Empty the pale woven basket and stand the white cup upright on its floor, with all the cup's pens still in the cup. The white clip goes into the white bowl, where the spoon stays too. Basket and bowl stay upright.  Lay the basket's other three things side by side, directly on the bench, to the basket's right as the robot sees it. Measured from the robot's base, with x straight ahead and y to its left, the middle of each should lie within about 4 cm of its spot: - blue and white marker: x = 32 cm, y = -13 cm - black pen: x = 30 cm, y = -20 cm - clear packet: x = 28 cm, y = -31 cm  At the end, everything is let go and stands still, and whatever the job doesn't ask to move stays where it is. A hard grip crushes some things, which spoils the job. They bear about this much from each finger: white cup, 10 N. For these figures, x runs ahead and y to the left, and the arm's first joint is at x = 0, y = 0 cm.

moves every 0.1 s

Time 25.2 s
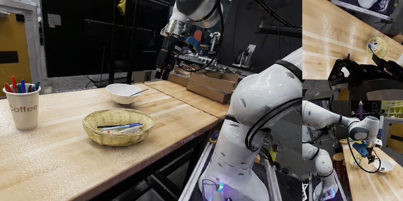C521 R516542414483597484459478411088e610453342

R496502496500507499500
R492505493499514498500
R483511484498530497500
R475516477498544495500
R469521471498557493500
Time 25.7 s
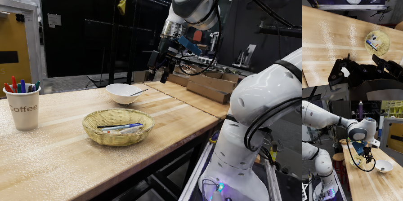C521 R512544411482597486440478423088e609452340

R466524467497566492500
R464526465497571492460
R464527465497574492460
R463527465497576491460
R462528465496578491460
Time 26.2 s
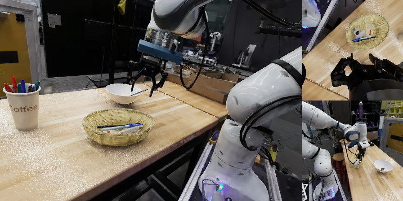C521 R497553396486599497401486501063e599451331

R460529465496580491466
R458530463495582491475e445490495
R457528464495580492484e443490500
R455526464495578492493e441490506
R460521470495565494500e449491510
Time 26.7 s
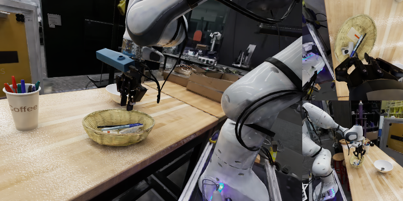C521 R487562384496600503435495576033e586449328

R465516476495552495500e456492513
R474510485496534497500
R483504493496518499500
R490500498497509500500
R493498499498505501500
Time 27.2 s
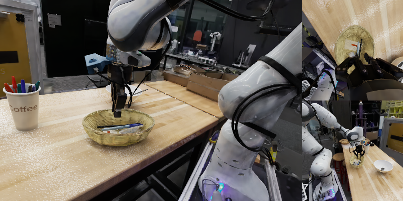C521 R481566380501600501465499594033e576448330

R494497499498504501500
R495497498498503501500
R496498498
R498499499
hold
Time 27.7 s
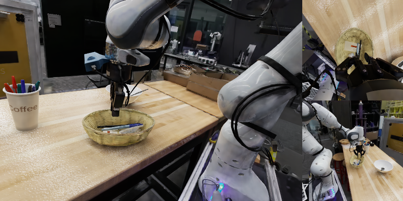C521 R479566380500600500467500595033e576447330

hold
hold
hold
hold
hold
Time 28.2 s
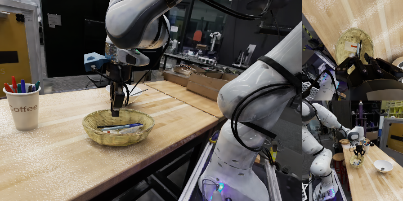C521 R479566379500600499468501595033e576447331

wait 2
R500506500
R500511500
R501524500501501500500
R501534502
R501537502
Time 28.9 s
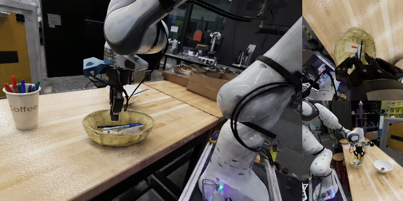C521 R480571379501600499468501595033e573447333

R502535502
R502528503
R501523504
R501515504
R501510504
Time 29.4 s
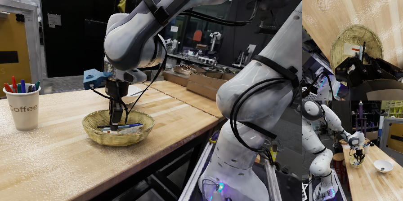C521 R480579378501600497469503595033e568446338

R502506505
R502504505503499500500
R502504505503499500500
R502504505503499500500
R502504504
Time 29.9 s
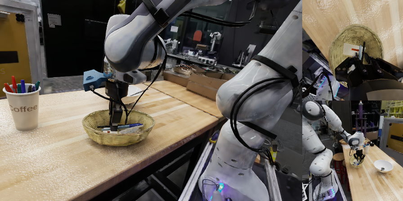C521 R480579379501600498469502595033e567446338

R502503503
R502502502501500500467
R501500501501500500467
R500500500500500500468
R500499500500500500478
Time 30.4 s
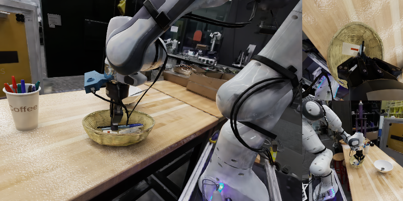C521 R480580379501600500468501595015e567446339

R500499499500500500486
R500499499500500500486
R500491499500500500486
R500482499
R502462501500493500490
R505443503499487500490
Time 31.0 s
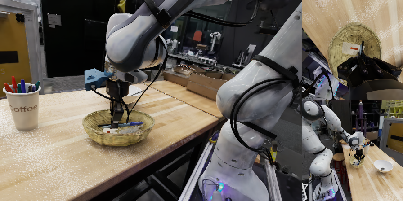C521 R480577380501600500466501594014e570446337

R519444513498468501490
R532452522497451501490
R548469532496437501490
R558483538496430501490
R567492542495426501490
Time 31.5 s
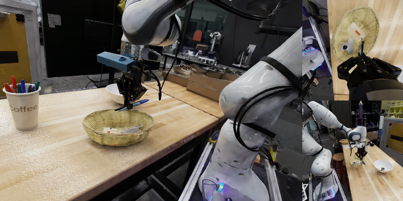C521 R491563392501600499419502559014e581447332

R572496545495422500490
R573498545495419500490
R574498545494416501490
R569503541494414501490
R564507538494412501490
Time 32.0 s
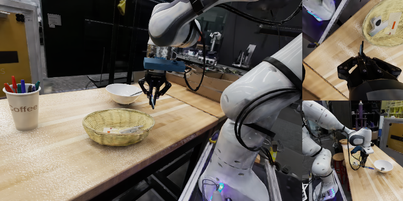C521 R513564409504600497402503479014e588447336

R553526530494418501490e514497524
R542543523494424501490e501494534
R526550513495445501490
R512552504496467501490
R502540499497483500490
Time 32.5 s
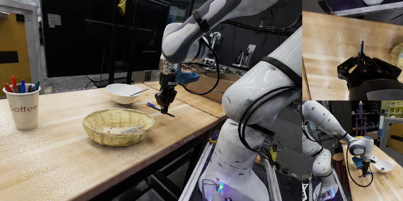C521 R527577416506600496438501422014e588446344

R498529499498491500490
R497516501499494500490
R498508502500496501490
R498503502500497501490
hold
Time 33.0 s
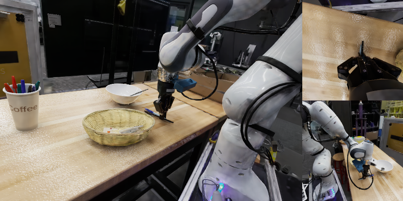C521 R526583416507600496441501419014e583444349

hold
hold
R500500500499498501522
R500500500499499501522
R500500500500499500522
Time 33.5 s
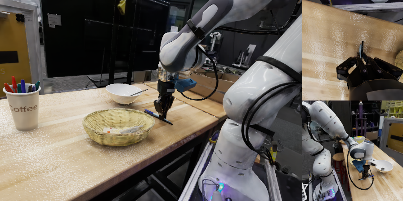C521 R526583416506600496443500418025e584444350

R500499500500500500515
R499499500500500500506
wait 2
R503494497
R507489494499500499500
R518487485499499498500
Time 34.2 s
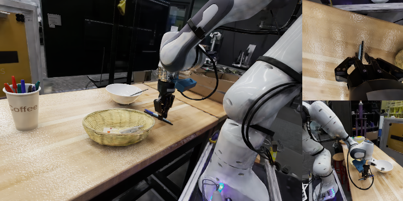C521 R527583416506600495443500418036e585445349

R529487476498499497500
R532493474499499497500
R532499475
R526505480
R520509485
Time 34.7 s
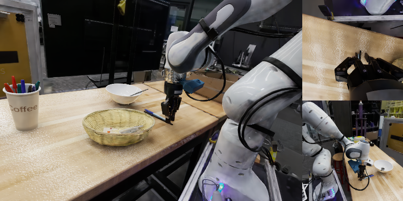C521 R534582409509599494444500417036e592447342

R514507491
R509504496
R506501499
R505500501
R504500501
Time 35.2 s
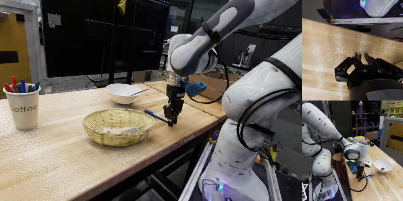C521 R537584407510599494444500417036e593447340

R503500500
hold
R501499500500499499500
R500499500500499499464
R500500500499500499464
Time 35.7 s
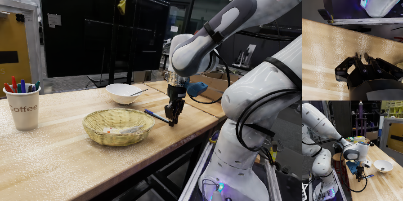C521 R537584408509599495444501417029e594447339

R500500500499500499467
R500500500499500499476
R500500500499500499485
R500500500499500499494
hold
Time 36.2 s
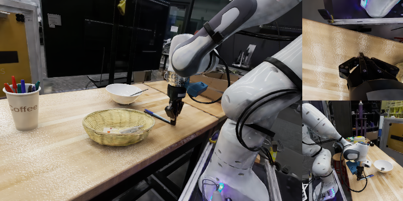C521 R537584407509599495445501417003e594448339

hold
R500492500
R500484500
R503474505
R505466510
R519472529
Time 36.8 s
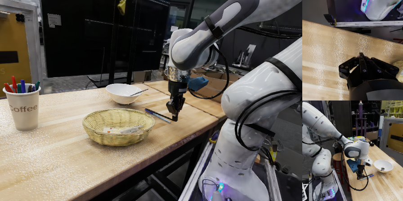C521 R539578409512599493445501417003e595448337

R532481545
R535502544501501502497
R531520537
R516529523
R506530514
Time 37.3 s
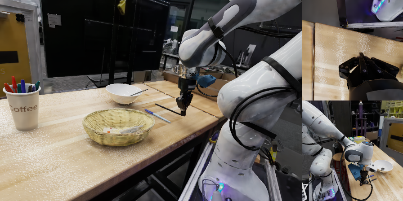C521 R549579421510599494443500418003e592447339

R500522508
R498513506
R498505506
R497501506
R497501505
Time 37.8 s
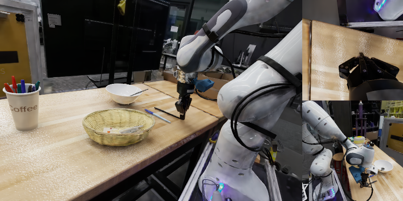C521 R549583422511599493444500417003e588445345

R498501504
R498501502500500501520
R498501501500500500519
R498501500500500500518
R498500500500500500510
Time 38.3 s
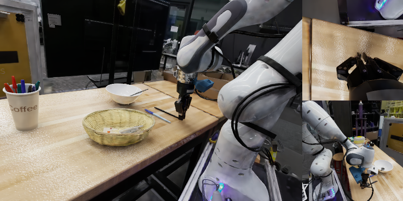C521 R549583423510599494444501417021e588445345

hold
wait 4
R500491499
R500483499
R495463494501513497500
R490444489502525495500
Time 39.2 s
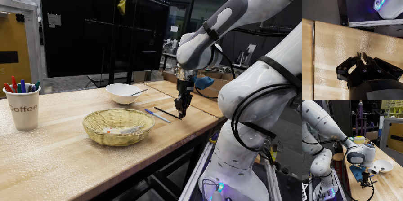C521 R549581424511599494442501418022e589446345

R472440474504539493500
R457443461506547492500
R445460447506554490540
R439475440506558489540
R436488437505558488540
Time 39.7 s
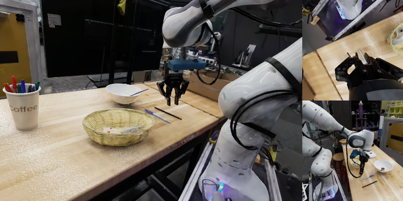C521 R530563410517598492406514470037e590448333

R435495437504557488540
R434499438504559487536
R433501439503561487528
R437503444502555488519
R440505448500549489511
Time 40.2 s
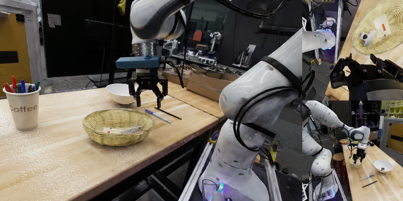C521 R506562389521597487412525540077e582447334

R454506459499536491500
R465506468498527493500
R481504480497517495500
R491502487497510497500
R497501492497506498500
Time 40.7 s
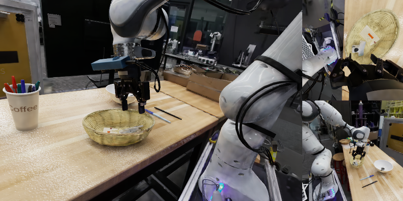C521 R495564380523596482427529562078e574445340

R500500494497504499500
R500499494497503499500
R501499494497503499500
R501499495498502499500
R501499497
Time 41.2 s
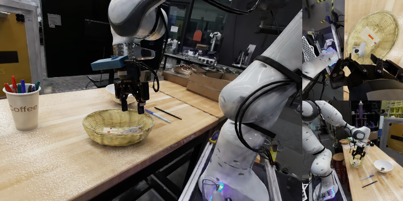C521 R495564379523595480429531563078e573445340

hold
hold
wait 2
R502506498
R503513497500502500500
R506527494
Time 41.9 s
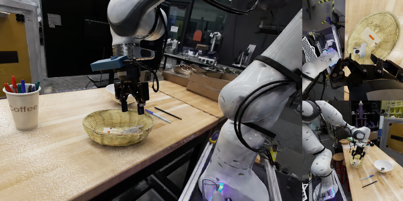C521 R495565378524595478430532564078e573445340

R509539493
R509543494
R508540495
R506532496
R504526498
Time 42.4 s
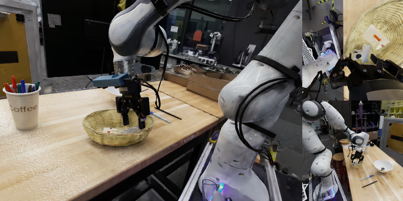C521 R498577375524594477431533564078e569445344

R502518499
R501512500
R501508501
R501506501
R501505502
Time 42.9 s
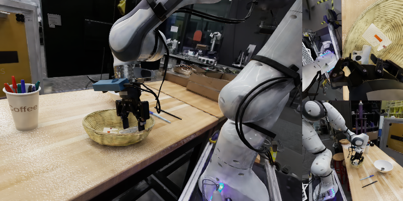C521 R498579375524594478431533564078e568445345

R501504501
R501503500
hold
R501500499501500500460
R501499499500500500460
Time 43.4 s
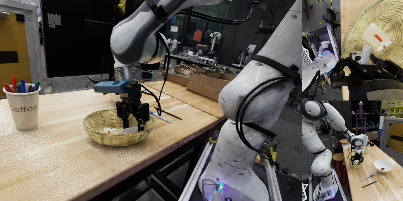C521 R498581375523595479431531565072e568445345

R501499500500501500460
R500498500500501500460
R501498500500501500460
R501498501500500500460
R501499501
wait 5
